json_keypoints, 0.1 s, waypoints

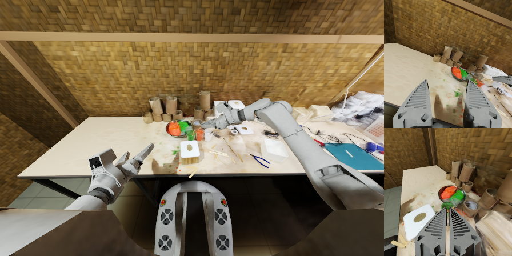R 426 -55 194, 40 69 -60, 87 -49 1, 6. L 211 265 221, 92 1 -39, 15 -94 32, 119. Base. Camera -106 22 637, 75 -1 -66, 0 -100 1
{"right": {"points": [378.3, -138.2, 266.4, 415.3, -49.0, 194.1, 437.6, -61.7, 194.4]}, "left": {"points": [100.6, 262.8, 268.1, 221.4, 199.4, 243.0, 200.5, 329.7, 199.0]}, "base": [0.0, 0.0, 0.000]}

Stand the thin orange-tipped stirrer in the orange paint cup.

{"right": {"points": [373.8, -144.9, 296.6, 411.8, -56.4, 224.1, 430.8, -67.2, 224.3]}, "left": {"points": [100.9, 262.8, 268.1, 221.7, 199.5, 242.9, 200.7, 329.6, 198.9]}}
